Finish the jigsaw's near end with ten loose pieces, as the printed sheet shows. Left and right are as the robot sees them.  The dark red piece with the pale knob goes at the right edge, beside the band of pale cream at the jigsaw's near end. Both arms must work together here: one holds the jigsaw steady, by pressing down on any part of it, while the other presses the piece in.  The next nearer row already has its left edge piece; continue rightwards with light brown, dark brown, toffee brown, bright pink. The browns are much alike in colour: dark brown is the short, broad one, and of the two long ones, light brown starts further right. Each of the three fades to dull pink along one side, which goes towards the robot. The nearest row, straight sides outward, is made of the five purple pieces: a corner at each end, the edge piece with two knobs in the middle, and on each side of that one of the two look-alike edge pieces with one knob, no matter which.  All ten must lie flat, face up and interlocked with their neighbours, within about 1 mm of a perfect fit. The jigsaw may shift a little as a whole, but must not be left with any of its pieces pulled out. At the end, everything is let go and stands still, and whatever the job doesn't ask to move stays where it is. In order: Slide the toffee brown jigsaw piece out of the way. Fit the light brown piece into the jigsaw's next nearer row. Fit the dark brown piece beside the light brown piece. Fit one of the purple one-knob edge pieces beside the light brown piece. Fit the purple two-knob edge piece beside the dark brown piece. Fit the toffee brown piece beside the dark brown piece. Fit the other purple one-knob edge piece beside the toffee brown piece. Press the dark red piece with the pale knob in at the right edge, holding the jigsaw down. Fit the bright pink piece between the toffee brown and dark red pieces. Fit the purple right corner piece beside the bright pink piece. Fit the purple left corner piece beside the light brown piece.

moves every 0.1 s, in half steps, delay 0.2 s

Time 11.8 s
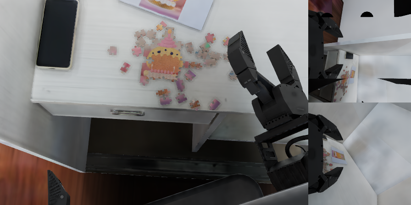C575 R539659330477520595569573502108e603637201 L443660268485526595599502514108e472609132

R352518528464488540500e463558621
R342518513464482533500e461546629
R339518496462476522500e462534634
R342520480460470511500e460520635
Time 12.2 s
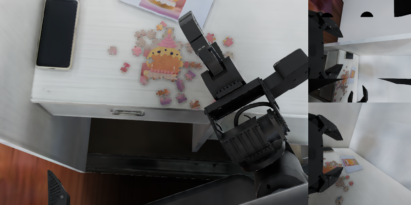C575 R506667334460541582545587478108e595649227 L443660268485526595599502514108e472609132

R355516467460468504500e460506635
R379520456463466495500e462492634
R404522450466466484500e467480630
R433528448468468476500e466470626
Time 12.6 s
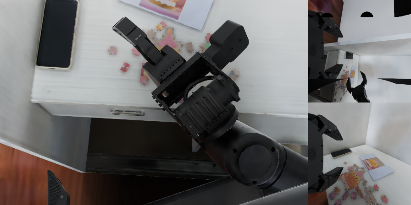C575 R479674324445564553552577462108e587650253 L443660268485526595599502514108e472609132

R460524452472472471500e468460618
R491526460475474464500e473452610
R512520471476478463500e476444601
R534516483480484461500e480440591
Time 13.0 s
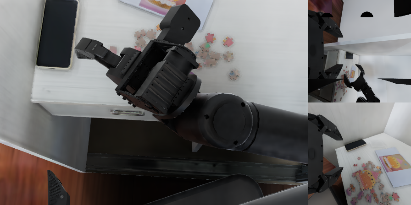C575 R474681312454586524575552459108e581642275 L443660268485526595599502514108e472609132

R548510493484486460500e484440579
R555504501487490461500e486440568
R558496506489494464500e490444559
R558490508490496469500e493448549
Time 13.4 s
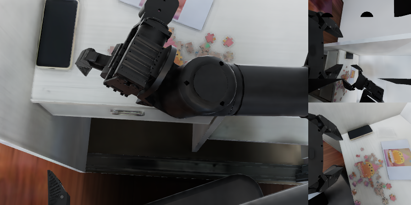C575 R483684308476597509588525461108e578631290 L443660268485526595599502514108e472609132

R556486517493498471500e495464529
R546486520498498478500e493490507
R534488516499500484500e496520486
R521492510498502489500e497542473
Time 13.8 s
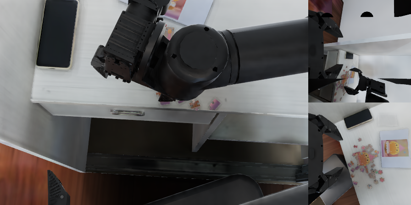C575 R493683308495600501592505462108e577617302 L443660268485526595599502514108e472609132

R509496506e498560463
R503498505e501572457
Re503574456
Re503574456
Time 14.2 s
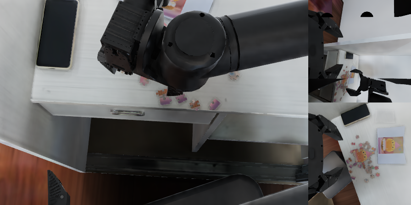C575 R496682309500600500592500461108e577612305 L443660268485526595599502514108e472609132

Re503574456
R501500502500460500460
R501500502500422500460
R503498508503414501460
R504498510503414501460e494426528
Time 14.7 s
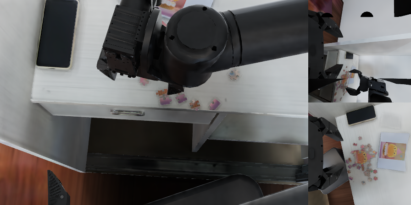C575 R495682309500600499599500490088e577608307 L443660268485526595599502514108e472609132

R503498508502412499460e479420527
R506494517505412497460
R502496511502412499470
R500498507503412501484
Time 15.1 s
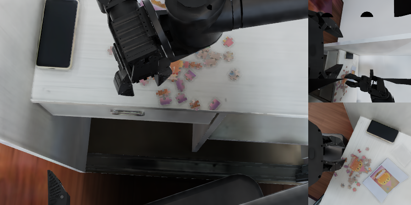C575 R496682309500600499585501553036e575597311 L443660268485526595599502514108e472609132

R498496508503414501493
R499496506502412499500
R508506505502434499500
R516516499500456500500
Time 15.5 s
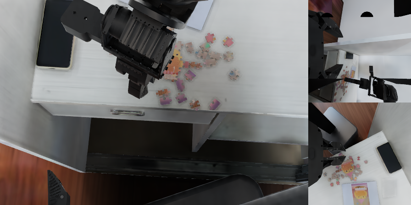C575 R497682310500600500528500596020e568592311 L443660268485526595599502514108e472609132

R525528494498468501500
R523526492498476501500e517492504
R519522493497480499500e512476507
R519514504502482499500
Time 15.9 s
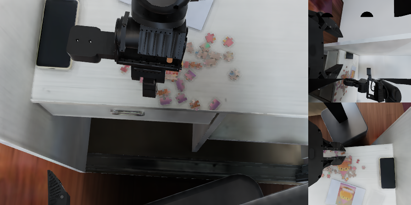C575 R501688309500600499506501600020e567593311 L443660268485526595599502514108e472609132

R513510501502490499500
R512510497500490500500
R511510495500486500500e503472505
R512510497500484500500e502464506
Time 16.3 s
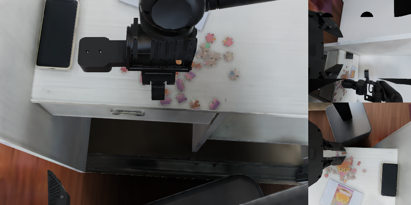C575 R503690310500600499497501600020e569590312 L443660268485526595599502514108e472609132

R513508506502484499500
R513510501502484499500
R509508499500490500500
R503502498e498486501
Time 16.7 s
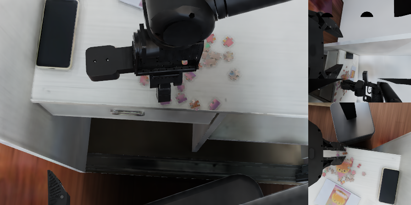C575 R505692310500600500486500599020e570586313 L443660268485526595599502514108e472609132

Re496486500
hold
hold
R498500497
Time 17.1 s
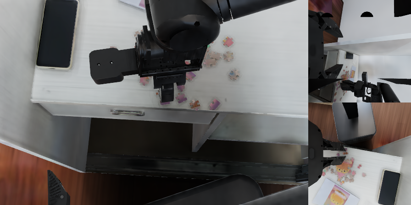C575 R506692310500600500485500599020e570585313 L443660268485526595599502514108e472609132

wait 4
R498508497500498500489
R497518495500498500489
R500516496500498500492
R502514499
